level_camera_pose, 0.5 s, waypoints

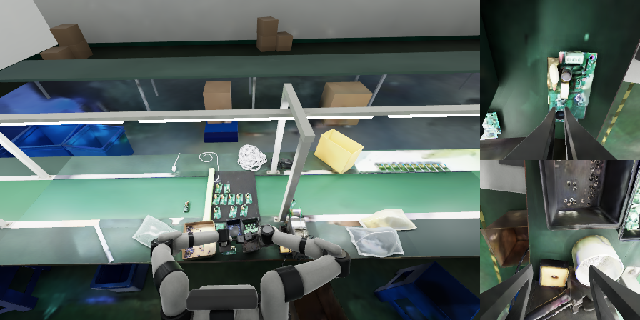R 129 1093 431, 9 100 1, -12 0 99, 59. L -101 1187 426, 0 100 0, 14 0 -99, 9. Camera 1213, -1 71 70, 100 1 0
R532773358509600501488500599059 L475797356500600500514500401009

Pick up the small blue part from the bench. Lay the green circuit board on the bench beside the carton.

R532773358509600501488500599060 L474799356501600500514500401003
